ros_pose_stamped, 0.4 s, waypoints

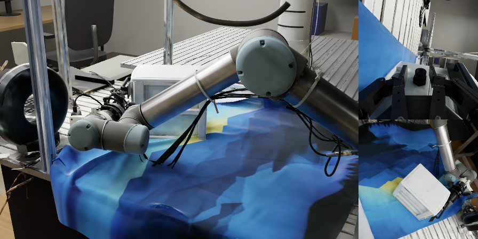R 815 40 71, 33 -93 -18, 16 -13 98, 42. Camera 33 1107 564, 44 -82 -37, -88 -48 1
pose: {position: {x: 0.8151, y: 0.0405, z: 0.0705}, orientation: {x: 0.749, y: 0.171, z: 0.076, w: 0.636}}
gripper: {position: 0.0425}

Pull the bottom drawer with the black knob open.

pose: {position: {x: 0.8148, y: 0.0352, z: 0.0696}, orientation: {x: 0.748, y: 0.171, z: 0.076, w: 0.636}}
gripper: {position: 0.0416}
